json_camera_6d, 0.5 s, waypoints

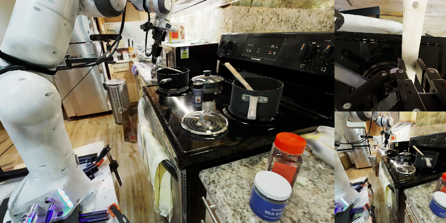R -77 -288 928, -24 92 31, -33 -38 86, 21. Camera 307, -6 -90 -44
{"arm": {"position": [-0.077, -0.288, 0.928], "rotation": [-0.913, -0.109, -0.394, -0.328, -0.380, 0.865], "gripper": 0.021}}

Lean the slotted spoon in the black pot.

{"arm": {"position": [-0.056, -0.257, 0.974], "rotation": [-0.906, -0.147, -0.397, -0.320, -0.376, 0.869], "gripper": 0.000}}
